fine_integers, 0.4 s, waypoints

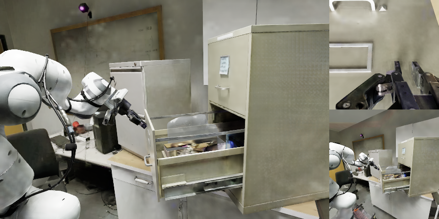R 531 29 366, 48 -48 -73, 72 69 3, 20. Camera -174 -568 662, 81 54 -24, 54 -84 -6
53061,2927,36615,9674,22211,-3456,1976

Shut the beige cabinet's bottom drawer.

59215,-3483,36640,9382,22018,-3867,1963
